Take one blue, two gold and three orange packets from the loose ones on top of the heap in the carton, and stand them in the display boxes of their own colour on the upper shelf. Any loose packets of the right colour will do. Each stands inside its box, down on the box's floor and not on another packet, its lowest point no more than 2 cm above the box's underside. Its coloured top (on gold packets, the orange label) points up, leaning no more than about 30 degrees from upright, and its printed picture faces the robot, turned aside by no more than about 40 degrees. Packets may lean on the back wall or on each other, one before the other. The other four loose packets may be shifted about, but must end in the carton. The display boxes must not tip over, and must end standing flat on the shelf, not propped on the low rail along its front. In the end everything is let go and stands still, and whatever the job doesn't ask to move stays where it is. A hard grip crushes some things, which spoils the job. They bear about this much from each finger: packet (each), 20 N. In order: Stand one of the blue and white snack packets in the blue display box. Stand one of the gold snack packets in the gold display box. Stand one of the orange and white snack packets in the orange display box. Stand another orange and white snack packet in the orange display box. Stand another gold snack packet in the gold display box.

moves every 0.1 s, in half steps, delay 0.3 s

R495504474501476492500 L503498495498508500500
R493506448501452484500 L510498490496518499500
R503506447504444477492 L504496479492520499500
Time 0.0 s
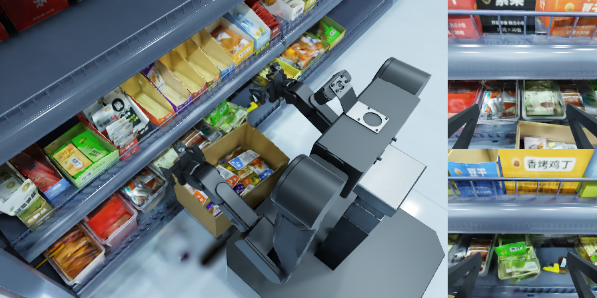C556 R531738487430535562566500575099e627749419 L455741404433539563568498573099e533750316

R504504442504444477493 L501490471492518503500
R497506436504442479491 L508492476494518501500
R493502438505442481500 L510496476494518499500
R493502448505444481492 L508496476492520501500
R492504453505444481495 L506494477492520501500
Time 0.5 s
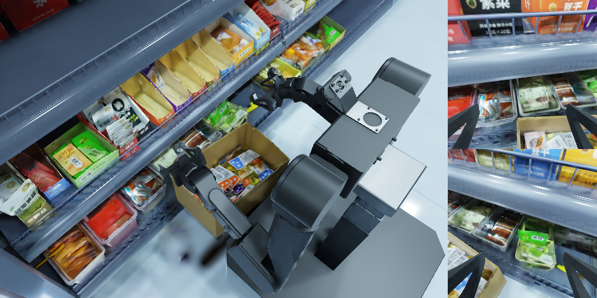C556 R529741474416547527529496596091e637744432 L457740403445541572579500561099e527748309

R492516455506444477492 L508496476492518501500
R491520459508446474495 L508496476492518501500
R489520461508446476492 L510498478494520499495
R487522464510446478500 L506498477492520501495
R488528470514448475495 L506502477492518499500
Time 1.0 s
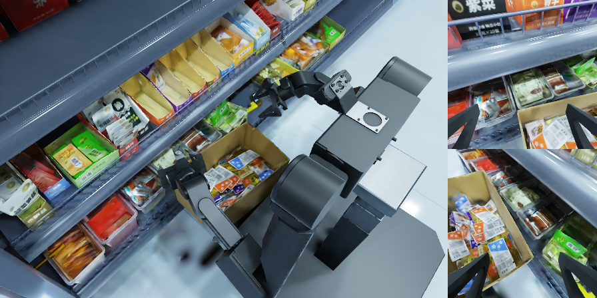C556 R528741457422560484475492596079e638734452 L459739400459545579589502545099e519743300

R485526474516448477500 L506504477491518497500
R484528476520448476500 L502506477490518500500
R482530481520448476500 L498510476490518500500
R478528478521448480500 L500508478489518498500
R473530476523448482500 L500508478489518498500
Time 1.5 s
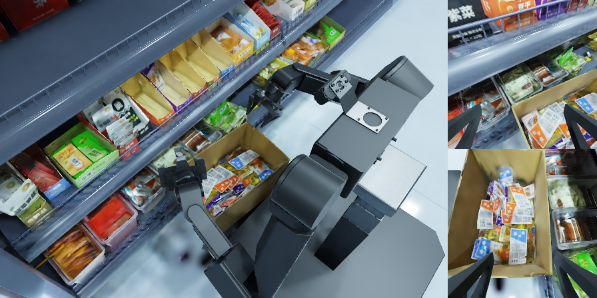C556 R526745445450576460430491571071e623724469 L463736396475547585596504526094e511736291

R473530476525450481494e388432542 L499504482492518499500
R473532483529450481494e383424537 L495502483492518499500
R477532494535448482495 L499504484492518499500
R473532486531450482500 L499506482490518500500
R474534482529450483500e378440489 L501504484491518497495
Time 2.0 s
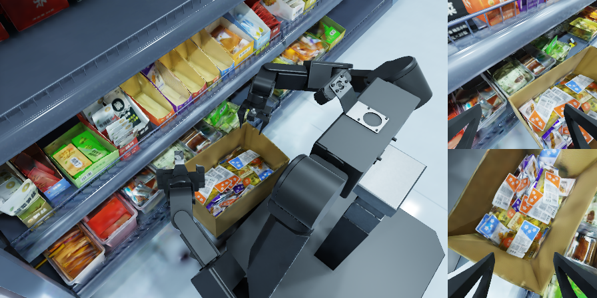C556 R522751439483590461405495529066e599712480 L465735392490552585600505508094e504728284

R473530486531450482500e377434481 L499504482492518499495
R473528499536448484500 L499504482492518499500
R472530489532450484500 L499504482490518500500
R474542488532450484494 L499502484492520499500
R472542493534450484494 L499502484492520499500
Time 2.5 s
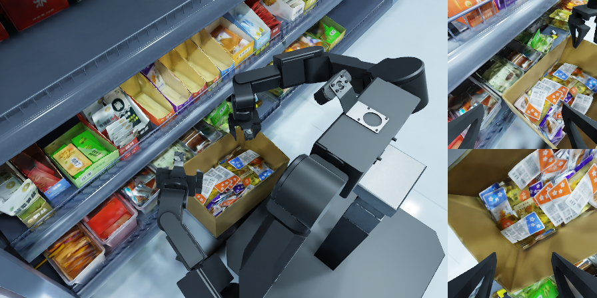C556 R517758435509598485402506483064e571697479 L467734388506556583599505490089e496720281

R473534499532452486500 L497506482489518498500
R477548494528456489500e410466414 L497504482489518498500
R497576494516472487500e431486421 L497504482492518499500
R497594509515480493500 L499504484492518499500
R499596529513492496500 L499504484492516499495
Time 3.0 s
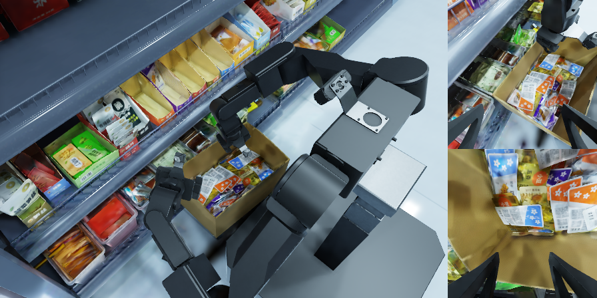C556 R511769433520597517419526447057e545685464 L469732385522560577595503470089e488712280

R503600528508500497500 L497502482492518499495
R509570517506502497500 L494504489494510499500
R509530506e502526487 L489508496
R496502501 L495510497
R492500499 L497508496
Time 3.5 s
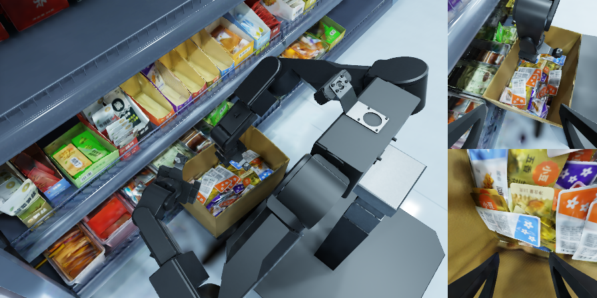C556 R510790434522594525427533440057e535687450 L471731381535562570588502453084e482706280

L497508496
L495508497
L498508498
L498506498
hold
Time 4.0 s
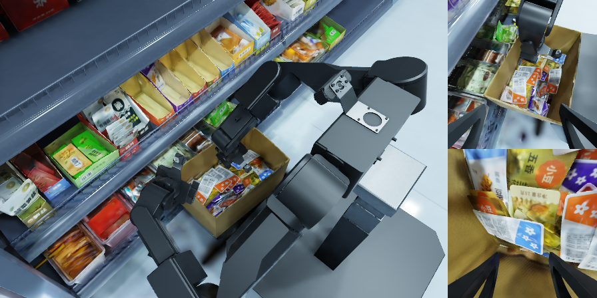C556 R511792435522594527427534441057e535690448 L471731381535563569588502453084e481705280

hold
R500514498500496500500
R498524500
R504526501
R505522505e512530500
R503518506e515530505
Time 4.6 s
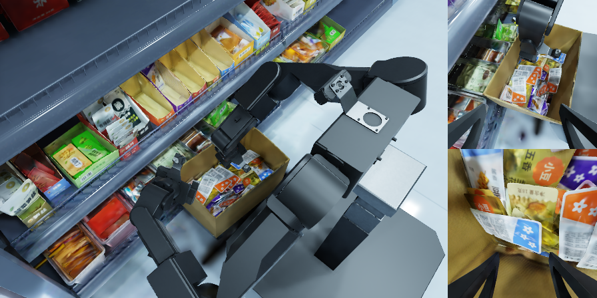C556 R510793435522594526427533440057e535691448 L470732381535563569589501454084e481705280

R509522492494504499500
R509520505
R505516515
R509516517
R515514514e518524511
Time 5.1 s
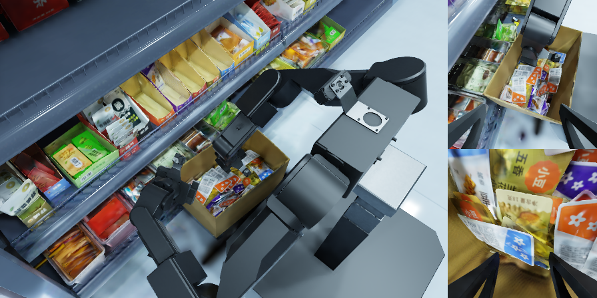C556 R510798433521594526429533438057e536696445 L470732381535563569589501454084e481705280

R517510515e522524519
R523510504496506499500
R525506514
R521504513
R521504506
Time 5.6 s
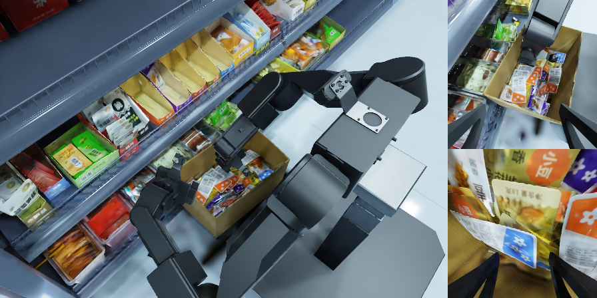C556 R510800436520594528429534439057e537699446 L470732381535563569589501454084e481705280

R521504506
R521504506
R524504508
R519504503
R519504503
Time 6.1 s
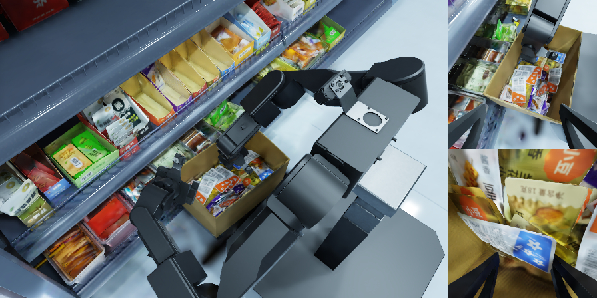C556 R512801439520594528428534440057e540700449 L470732381535563569589501454084e481705280

R517504505
R517504505
R517504505
R517504505
R515504505
R513504506
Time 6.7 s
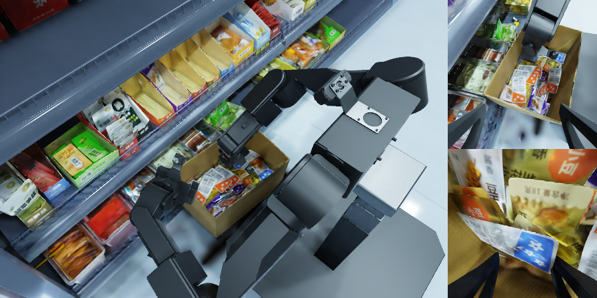C556 R513801439520594528428533439057e540700450 L470732381535563569589501454084e481705280

R511502504
R509502503
R506502501
R504502499
R504502499
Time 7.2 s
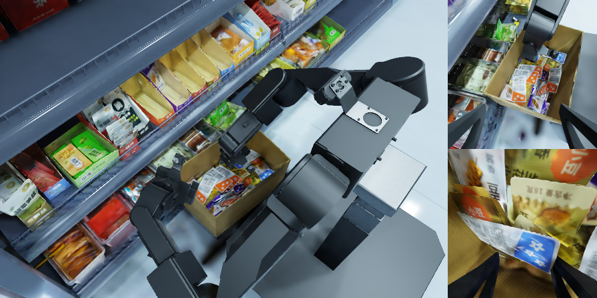C556 R514801440520594527428533439057e541700451 L470732381535563569589501454084e481705280

R502496500505500493500
R498490498508500488500
R494482499512498488496
R482476511513500494495
R480468514508502499492
R481464518506502501495e495482509
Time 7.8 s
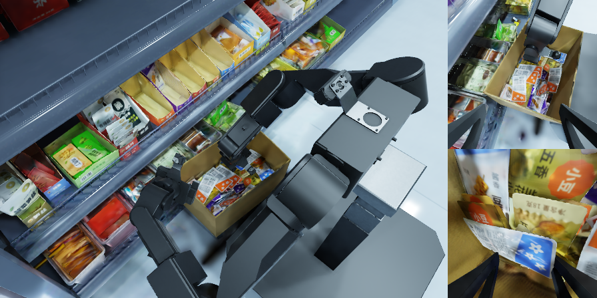C556 R516800437525593528430538439058e539700449 L470732381535563569589501454084e481705280

R481460522507500503493
R487464521503500504495
R491462516501500504493
R484462513
R474468501499496506500
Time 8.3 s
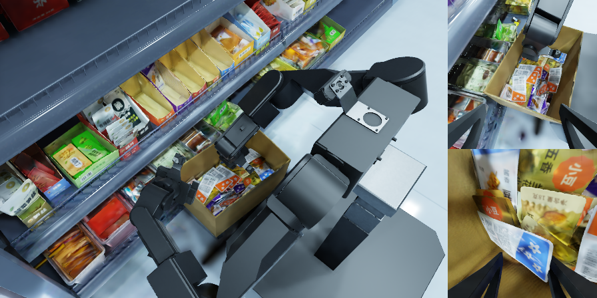C556 R515796438529590532431543442047e538698447 L470732381535563569589501454084e481705280

R470478493499496506500
R473484495501496506500
R475486494499496506500
R500500500500500500500
hold
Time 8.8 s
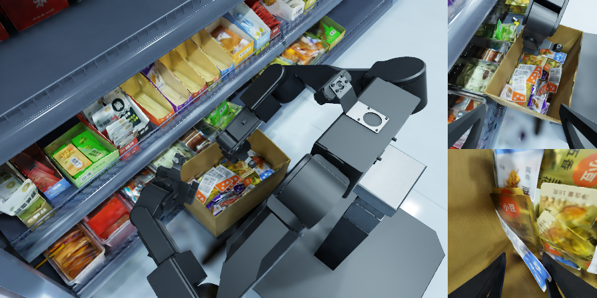C556 R518792441531590532431544443042e539696452 L470732381535563569589501454084e481705280

R494498501
R487496496
R485496495
R484496493
R485496495
R487496494
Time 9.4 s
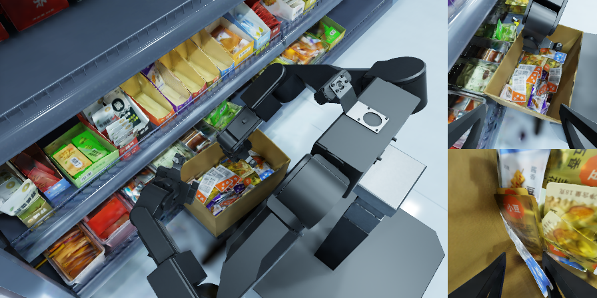C556 R519792442532589532431545444042e540696452 L470732381535563569589501454084e481705280

R487496496
R489496496
R489496496
R493498497
R496498499
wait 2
R499492506500498502500
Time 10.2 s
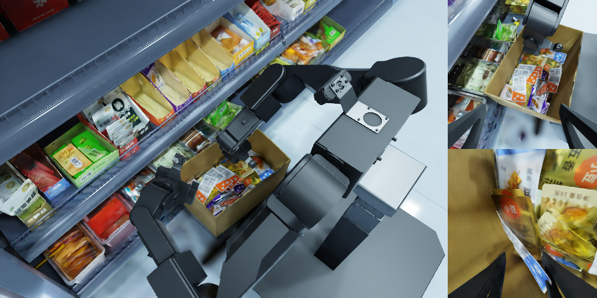C556 R518792441531590532431544443042e540696452 L470732381535563569589501454084e481705280

R500484514499498504500
R503478520499498504491
R505474530501498506491
R510474531501500504490
R514476524e510474531
R513476530500502500491e507470527
R511476539504500501494
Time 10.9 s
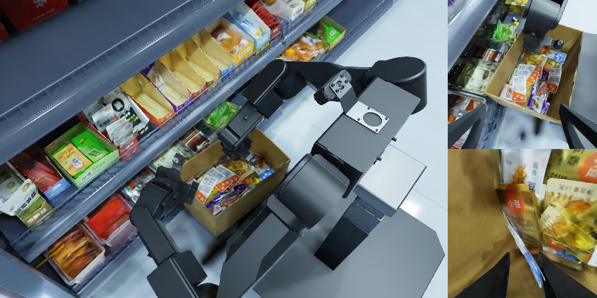C556 R518789443528591532431542441032e541694456 L470732381535563569589501454084e481705280

R512484534
R510490531
R505494528
R505494528
R505494528
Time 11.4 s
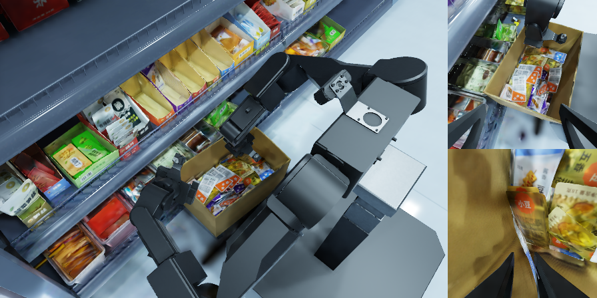C556 R520786443527591530431540440023e543691460 L470732381535563569589501454084e481705280

R505494528
R505494526
R503496520
R501498516
R500498514
R500498514
